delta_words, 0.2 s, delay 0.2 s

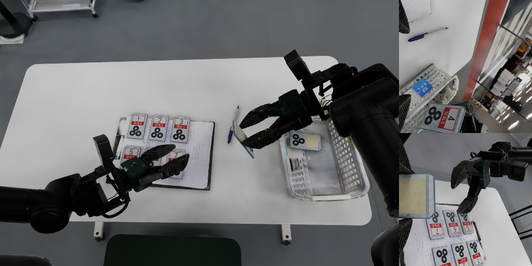R 60 647 281, -85 47 -22, 1 44 90, 58. L -92 705 267, 81 26 53, 56 -60 -57, 75. Camera 858, -6 91 41, 100 7 0

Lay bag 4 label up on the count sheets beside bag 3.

R left 45 up 22 away 8 tipnear 5 cw 3 tipleft 10 close 16 L right 6 up 21 away 2 tipaway 5 cw 3 tipright 10 open 1
